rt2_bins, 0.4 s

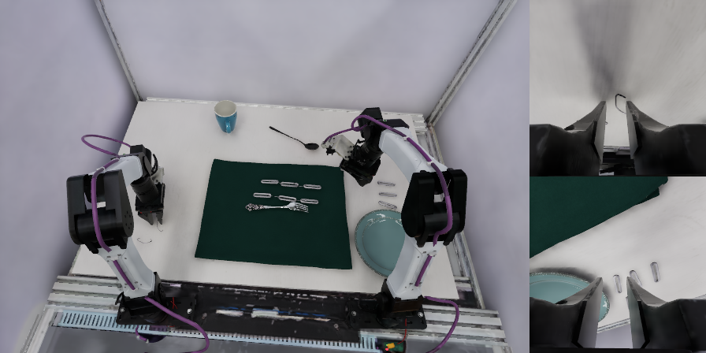R 380 -278 97, 15 10 -98, 88 -46 9, 29. L 267 361 18, 0 0 -100, 12 -99 0, 24. Camera -162 28 930, 55 0 -84, 1 -100 1

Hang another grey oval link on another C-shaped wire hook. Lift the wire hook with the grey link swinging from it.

0 131 92 114 118 138 163 168 128 128 128 128 128 128 183
